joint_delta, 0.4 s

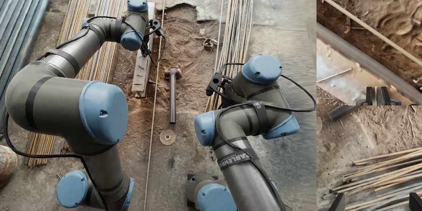R joints -72 -69 -127 -76 89 -45, 344 -279 194, 0 -1 -100, 89 -45 0, 87. L joints -93 -121 -87 -62 92 51, 655 82 84, 0 0 -100, -82 -57 0, 15. Camera 137 -55 848, 29 5 -96, 8 -100 -2

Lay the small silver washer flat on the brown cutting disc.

R500500500500500500501 L500507506487500494541
